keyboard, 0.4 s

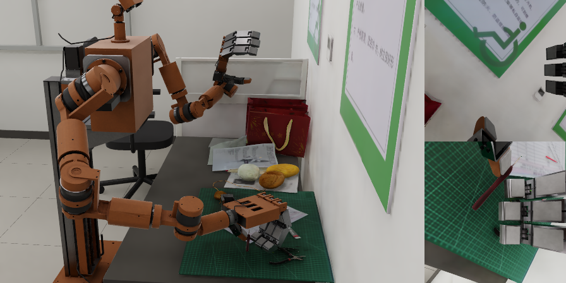R 124 827 1374, -16 99 4, -94 -17 29, 13, tips -135 -59 125, -118 -79 113, -90 -101 112, -68 -126 103. L 168 457 2171, 92 38 -8, 37 -92 -6, 121, tips -131 38 143, -217 178 107, -191 209 105, -162 233 93. Camera 866, 0 34 94, 100 0 0

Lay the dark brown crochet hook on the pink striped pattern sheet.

R> d5 f1 w23 e3 l1 x1
